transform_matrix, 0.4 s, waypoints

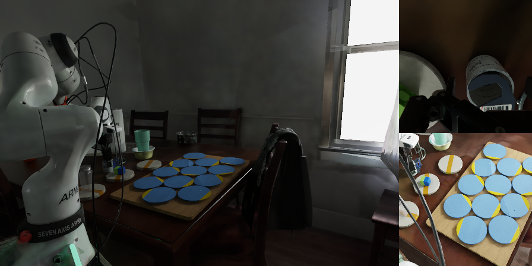R 371 554 34, -1 0 -100, 25 97 -1, 87. Camera -123 -622 437, 69 69 -21, 70 -71 -4
matrix: -0.967 0.253 -0.005 0.371 0.253 0.967 -0.005 0.554 0.004 -0.006 -1.000 0.034; gripper: 0.087

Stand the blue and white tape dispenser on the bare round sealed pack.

matrix: -0.970 0.245 -0.003 0.369 0.245 0.970 -0.006 0.552 0.002 -0.007 -1.000 0.034; gripper: 0.086
